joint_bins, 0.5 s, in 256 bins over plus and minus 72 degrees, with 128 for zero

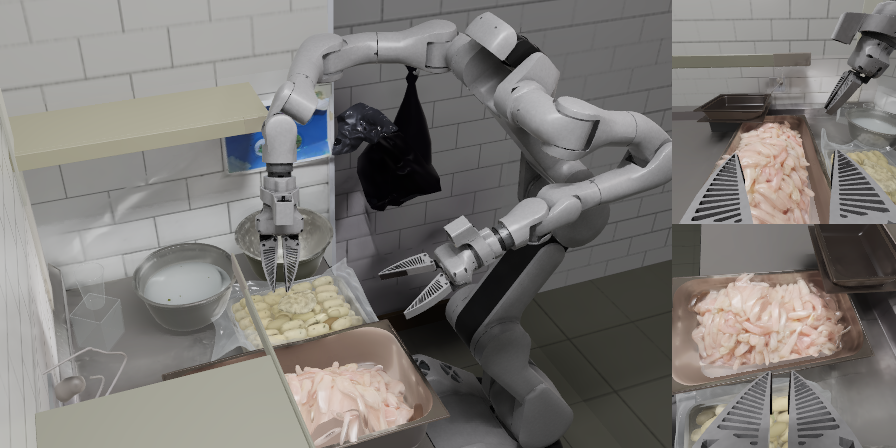R joints 40 -18 -88 -83 57 -63 31, 560 126 269, 15 40 -91, 98 -18 8, 22. L joints 127 -4 -8 -164 -6 18 -6, 345 258 287, 94 0 -35, 1 -100 1, 119. Camera 897 1425 1345, -28 -78 -56, -94 34 0

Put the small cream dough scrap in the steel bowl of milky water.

155 139 83 115 156 130 125 47 128 128 128 128 128 128 128 253
